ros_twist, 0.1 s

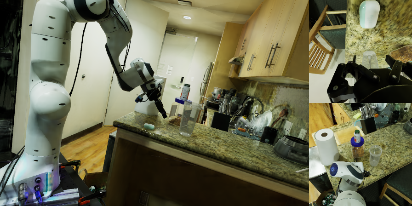R 588 -42 88, 45 -49 -75, 71 70 -3, 88. Camera -206 -666 345, 72 66 -19, 69 -69 22

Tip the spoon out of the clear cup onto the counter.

twist: {linear: {x: 0.068, y: -0.039, z: 0.039}, angular: {x: -0.49, y: -0.49, z: 0.02}}
gripper: {position: 0.088}
